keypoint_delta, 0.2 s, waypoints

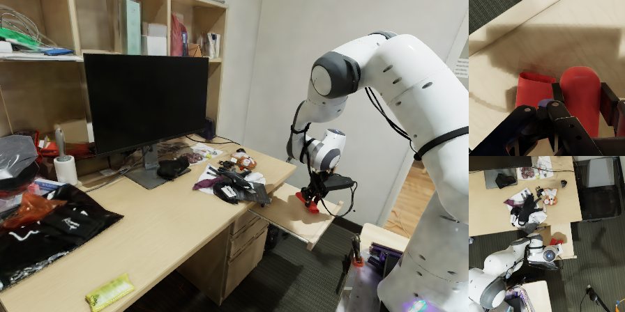R 401 616 928, -2 100 7, -93 1 -37, 36. Camera 603, 4 42 91, 99 -11 0

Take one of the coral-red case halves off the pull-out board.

R499488489465500485532499512
